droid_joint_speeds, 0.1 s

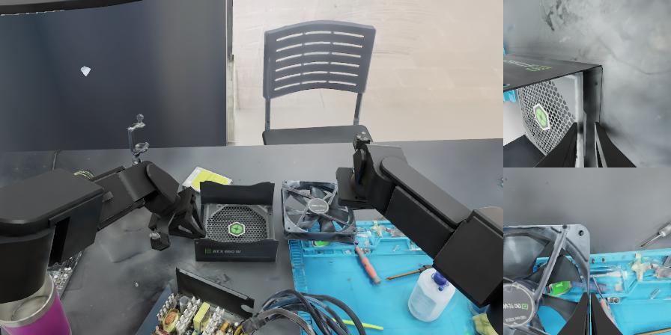R joints -58 34 65 -70 -68 -33 68, 582 -265 95, 28 3 -96, -4 -100 -4, 3. L joints 67 -8 -107 27 -40 3 62, 570 44 16, -13 -61 -78, 0 79 -61, 16. Camera 12 -26 761, 71 -4 -70, -2 -100 4

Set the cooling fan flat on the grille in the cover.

[-0.01, -0.15, 0.04, -0.05, 0.07, -0.23, 0.02, 1.00, 0.25, -0.43, -0.02, 0.63, 0.01, -0.28, -0.27, 0.83]
